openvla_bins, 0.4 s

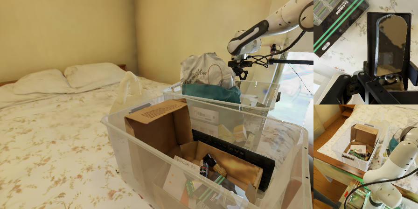R 562 -147 1095, 9 90 43, -91 -10 40, 61. Camera 449, -2 -91 -41

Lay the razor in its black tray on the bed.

129 160 149 127 135 144 60
